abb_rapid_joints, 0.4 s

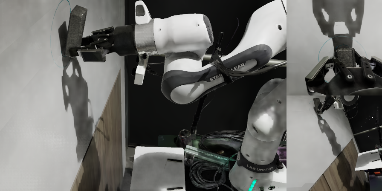R joints -24 -33 31 -151 4 199 11, 563 68 606, 98 -4 -21, 3 100 -2, 50. Camera 311 770 976, 9 -80 -59, -99 -11 0
MoveAbsJ [-24.0,-33.3,30.6,-151.3,3.8,198.6,10.9], vmax, fine, tool0;
g_MoveTo 50.3;

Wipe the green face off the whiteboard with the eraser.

MoveAbsJ [-25.0,-31.8,31.6,-150.0,4.7,199.7,11.1], vmax, fine, tool0;
g_MoveTo 10.0;
